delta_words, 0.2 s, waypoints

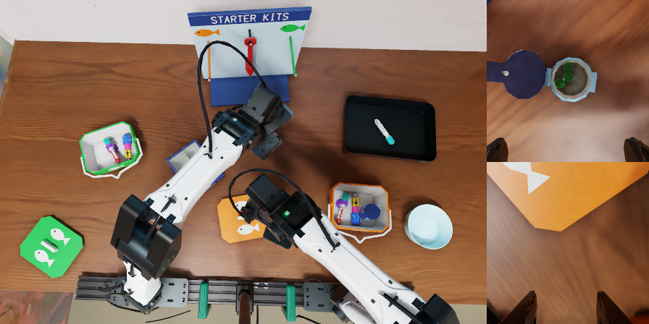R 93 763 30, 3 100 -3, 44 1 90, 31. L 52 748 261, 30 92 26, 65 0 -76, 65. Camera 874, 0 97 25, 100 0 0

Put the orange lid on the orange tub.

R left 35 down 2 away 12 tipaway 1 ccw 14 tipleft 1 close 1 L left 1 ccw 1 open 1
